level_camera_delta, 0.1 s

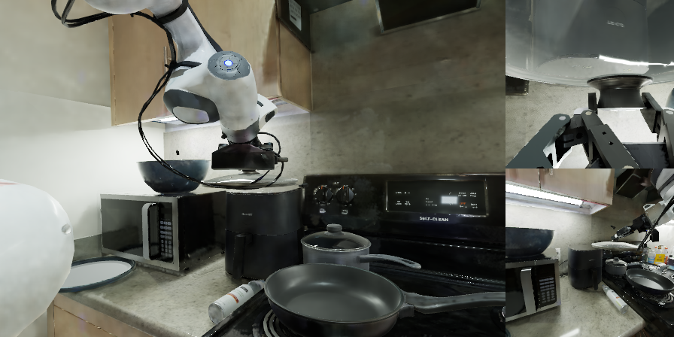R -11 -7 765, 7 50 87, -100 -2 9, 47. Camera 318, 0 0 100, 100 3 0

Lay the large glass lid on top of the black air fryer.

R511499549499510498461
